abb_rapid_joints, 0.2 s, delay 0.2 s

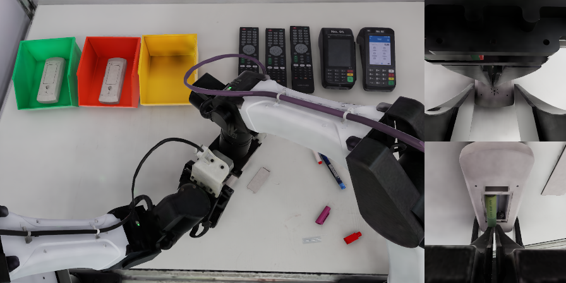R joints 47 120 89 -59 -9 83, 223 19 34, -11 10 -99, -59 -81 -1, 2. L joints -63 89 23 28 -23 -16, 202 32 20, 68 -48 -56, -58 -82 0, 49. Camera 1 3 703, 42 4 -91, 2 -100 -4
T_ROB_R: MoveAbsJ [47.0,120.4,89.0,-59.3,-8.7,82.7], vmax, fine, tool0;
T_ROB_R: g_MoveTo 2.1;
T_ROB_L: MoveAbsJ [-63.0,88.8,23.1,27.8,-23.0,-16.1], vmax, fine, tool0;
T_ROB_L: g_MoveTo 48.7;

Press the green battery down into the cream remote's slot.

T_ROB_R: MoveAbsJ [44.3,121.0,89.4,-58.5,-8.7,79.5], vmax, fine, tool0;
T_ROB_R: g_MoveTo 1.6;
T_ROB_L: MoveAbsJ [-63.1,88.7,23.5,26.3,-23.0,-16.1], vmax, fine, tool0;
T_ROB_L: g_MoveTo 30.4;
